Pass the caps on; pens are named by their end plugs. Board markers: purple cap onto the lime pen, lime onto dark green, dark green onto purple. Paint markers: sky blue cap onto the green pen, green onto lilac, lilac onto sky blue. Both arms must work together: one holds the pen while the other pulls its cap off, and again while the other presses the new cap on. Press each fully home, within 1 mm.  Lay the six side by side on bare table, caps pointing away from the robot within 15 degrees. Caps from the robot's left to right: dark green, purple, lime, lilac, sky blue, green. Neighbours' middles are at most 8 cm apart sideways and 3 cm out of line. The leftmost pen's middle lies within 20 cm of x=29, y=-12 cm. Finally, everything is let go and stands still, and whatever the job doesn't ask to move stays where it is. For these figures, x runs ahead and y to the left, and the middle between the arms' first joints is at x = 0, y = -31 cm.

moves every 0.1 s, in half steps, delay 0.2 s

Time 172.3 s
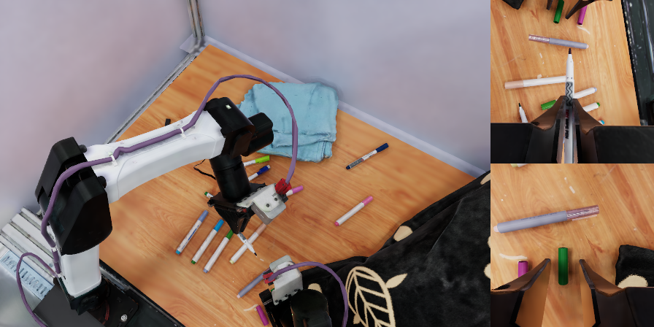C564 R517689260466570563588501547030 L497660285528568433430466437009

R500506496
R500506496
R500506496
R501504494
R501504494
R501504494
R501504494
R501504494
R501504494
R500504496
R500504496497500499470
R500504496497500499470
R498504494497500499480
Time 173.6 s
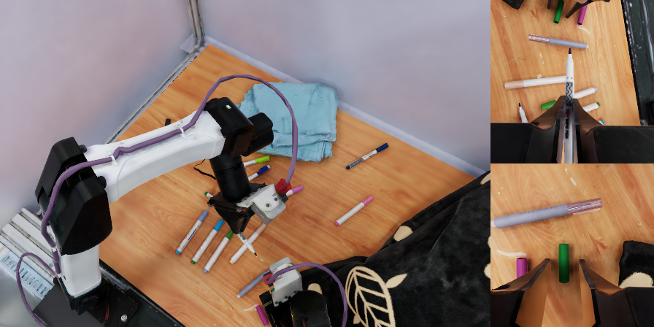C564 R517690260467571562589501546026 L497660285528568433430466437009

R498504494498500501491
R498504494498500501491
R498504494498500501491
R498486494
R498468494
R496426498503496493491
R496386505510494486491
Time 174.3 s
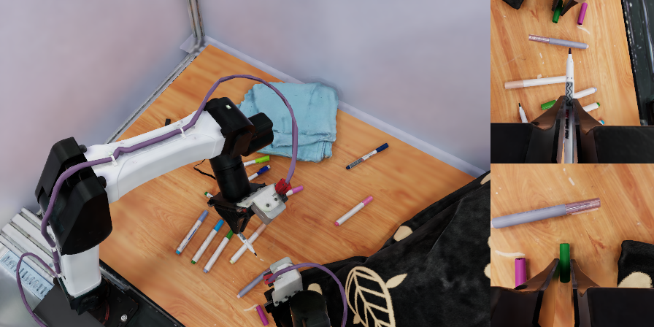C564 R517690259467571562589501546010 L497660285528568433430466437009

R489368528531486466491
R489366547550478452491
R492392548556474436491
R502410548558474428491
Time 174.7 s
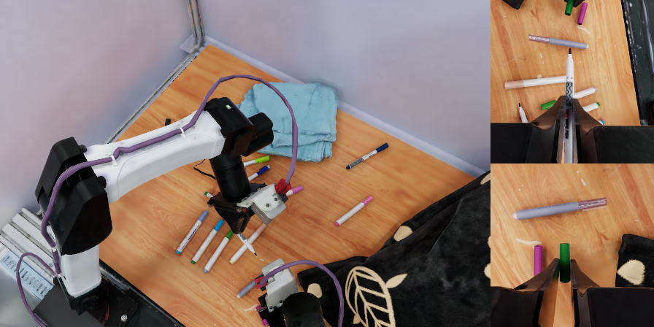C564 R514680257469573560586495551010 L497660285528568433430466437009

R506408555562478433491
R506400562563480439491
R498400575559486455491
R488404579554490466491
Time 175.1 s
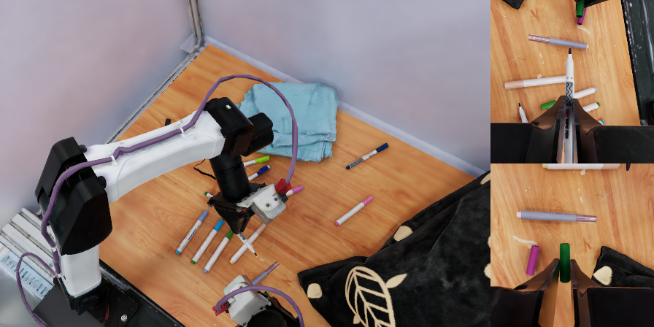C564 R511675258479571567568461562010 L497660285528568433430466437009

R484416576545496481491
R479426572537500491491
R485428562531504500491
R488430552528504503491
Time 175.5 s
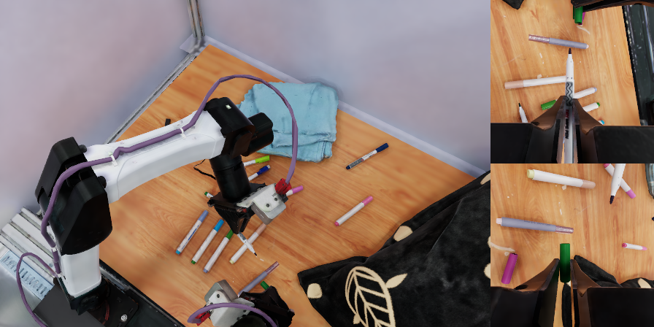C564 R510671262486565574553441562010 L497660285528568433430466437009

R490432544528504506491
R491436539526504507491
R493438538526504507491
R493440538523504507491
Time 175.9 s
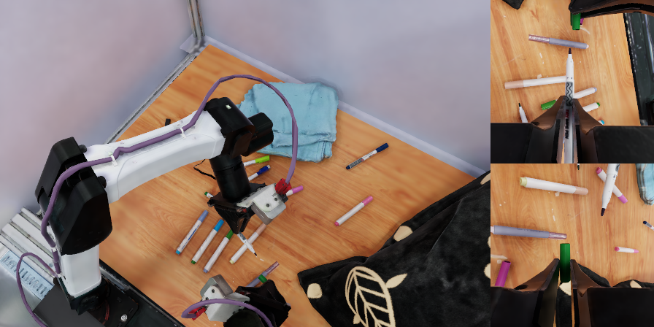C564 R509670265487564576551439560010 L497660285528568433430466437009

R493444533521502508491
R494452528519502507491
R498470515512502504491
R502484506507502503491
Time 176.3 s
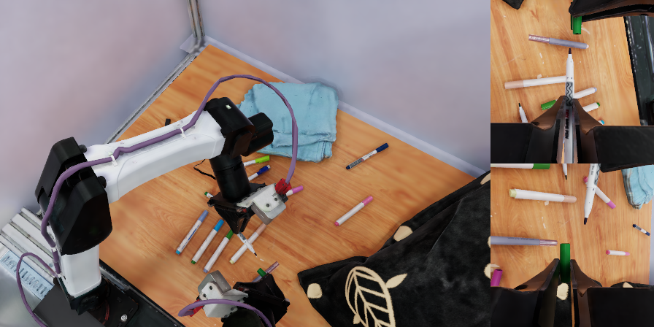C564 R508666268487559580552436556010 L497660285528568433430466437009

R504490502
R503494501
hold
R502504499
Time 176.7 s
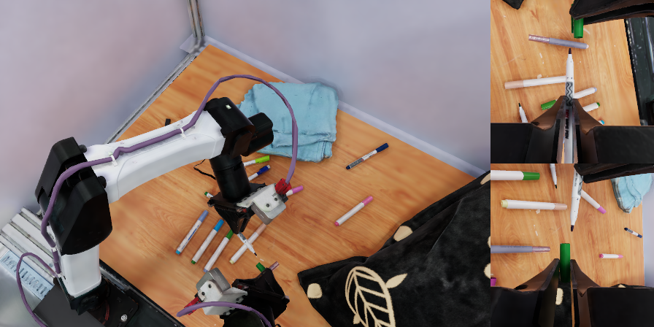C564 R508663270487555583554434552010 L497660285528568433430466437009

R501506497
R501506497
R501506497
R502506499
R501504497
R501504497
R499504498
R499504498 L500502496496498498492
R499504498 L498502494492496495492
R501504497 L498504489489494490492
R501504497 L503502486485492484492
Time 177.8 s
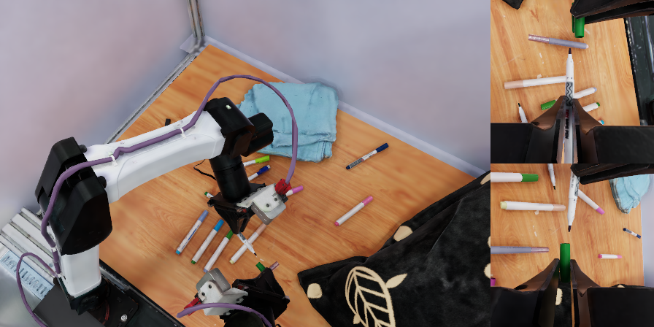C564 R508662270486554583554434552010 L497661285528568432431465437009

R499504498 L508496490487490480492
L513494494491492478492
L519492500494494480492
L520492502495498482492
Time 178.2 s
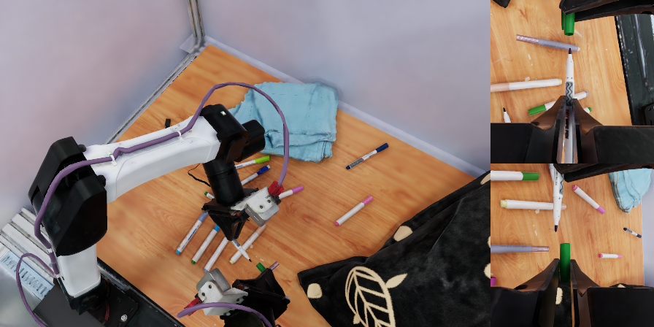C564 R508662270487555583554434552010 L494662282530563429433461437009

L519492504498498485492
L515494505499500487492
L515494505500500488492
L512496504500500488492
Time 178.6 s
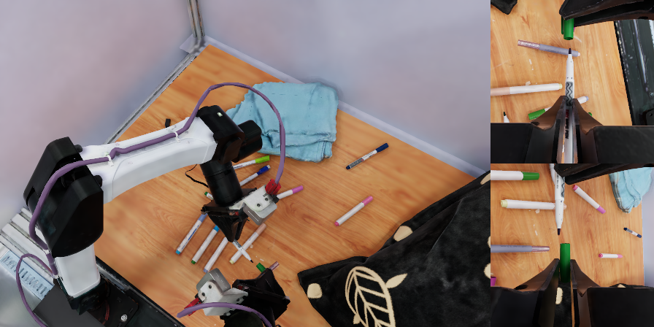C564 R508663269487555583554434553010 L495662282534561428433462437009

L509496504500500493492
L506498501
hold
hold
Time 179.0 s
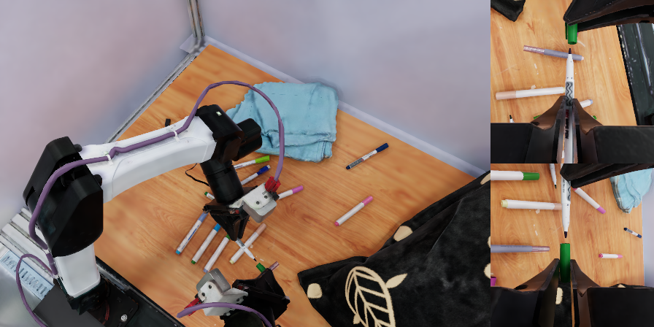C564 R508663269486555583554434553010 L497661282536559428431465437009

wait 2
L499500498
L500500496
L501500490500504500492
L504500483
L503500482500506500492
L503500482500506500492
L503500482
L500500486
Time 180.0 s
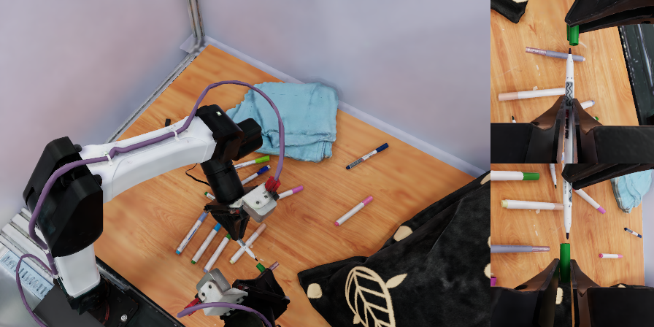C564 R508663269486555583554434553010 L497661282537559428430466437009

L500500488
L500500488
L500500488
L500500488
L500500493
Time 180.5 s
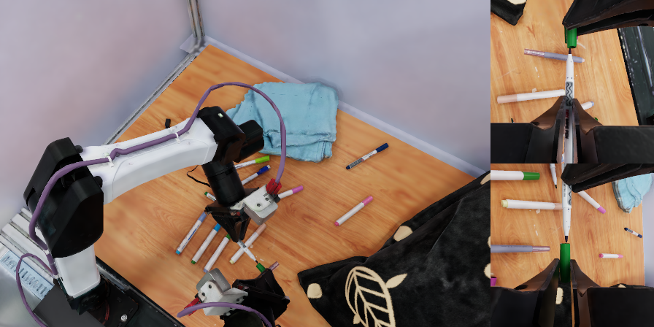C564 R508663269487555582554434553010 L497661281536559428430466438009

L498500497
hold
hold
hold
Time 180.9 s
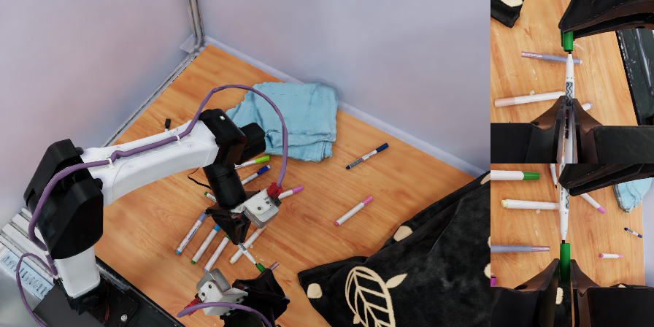C564 R508663269486555582554434553010 L497661280535559427429466438009

hold
L503500501
L507498500
L510498496
L515498493
R498500504 L515498490
R495500508 L514498489499496503492
R495498510 L513498487499494503492
R493498511 L510496486499492503492
R493496511 L510498486498492504492
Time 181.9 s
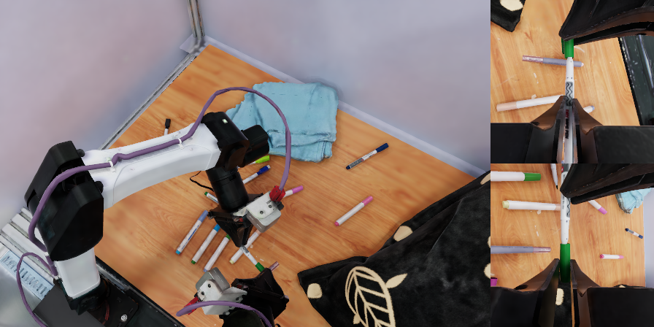C564 R507663270486555582554434553010 L499661279535559427428467439009

R493496511 L509498485498492504492
R490492511504500502491 L511496484495494503492
R486488511506498506491 L513494483493496500492
R476476515511494510491 L517486478489498498492
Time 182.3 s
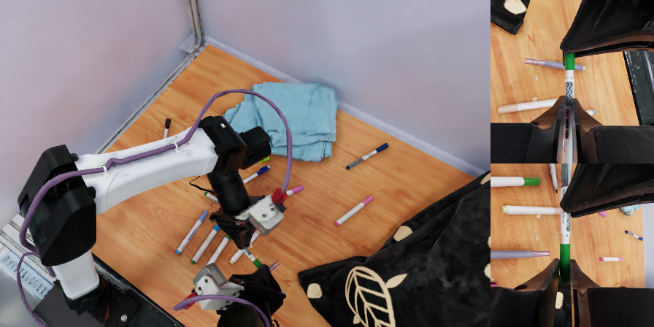C564 R506663271486556582554435553010 L500661278537560429429468437009

R465466520514492515491 L519482474487498494492
R453456527519490519491 L525478468485500491492
R443444534523486526491 L530472462480500487492
R429430540528484530491 L538466455477502482492
